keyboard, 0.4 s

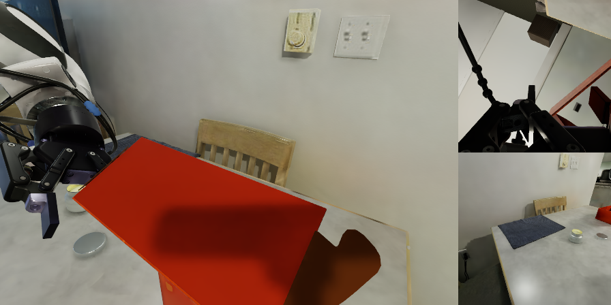R -137 166 187, 53 36 -77, 64 43 64, 61. Camera 416, 1 41 91, 100 -3 0

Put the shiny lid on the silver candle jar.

> a31 f4 w38 q3 j4 z10
